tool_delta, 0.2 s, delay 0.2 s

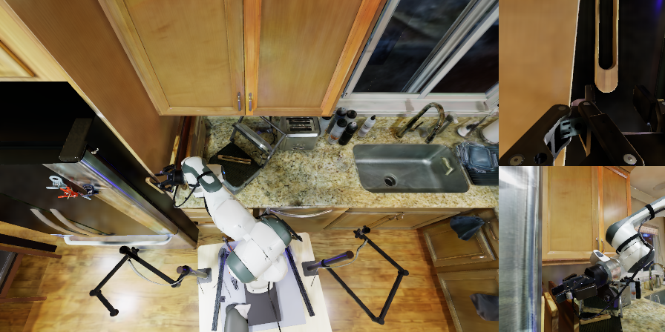R -447 1017 461, -97 26 2, 0 9 -100, 40. Camera 1436, 0 89 47, 100 0 0

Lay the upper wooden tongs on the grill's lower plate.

R506497545501502499499
